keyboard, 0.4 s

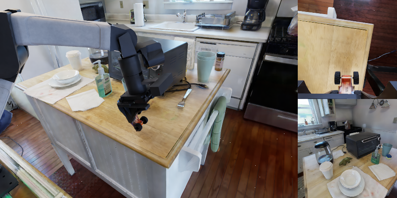R -65 343 436, 20 97 -12, -45 -2 -89, 52. Camera 423, -3 54 84, 100 5 0

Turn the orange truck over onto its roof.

> s1 x4
